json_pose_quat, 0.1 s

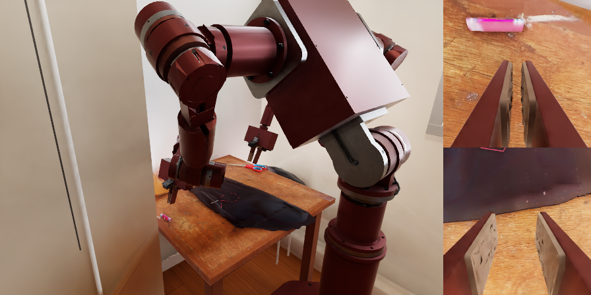R 353 -186 124, 1 40 -91, 100 -3 0, 25. L 392 206 55, 2 27 -96, 97 21 8, 5. Camera -406 633 586, 72 -60 -34, -64 -77 0
{"right": {"position": [0.353, -0.186, 0.124], "rotation": [0.144, -0.703, -0.680, -0.148], "gripper": 0.025}, "left": {"position": [0.392, 0.206, 0.055], "rotation": [0.077, -0.619, -0.774, -0.111], "gripper": 0.005}}

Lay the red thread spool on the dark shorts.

{"right": {"position": [0.352, -0.181, 0.125], "rotation": [0.146, -0.704, -0.680, -0.146], "gripper": 0.026}, "left": {"position": [0.377, 0.205, 0.057], "rotation": [0.081, -0.701, -0.687, -0.176], "gripper": 0.011}}
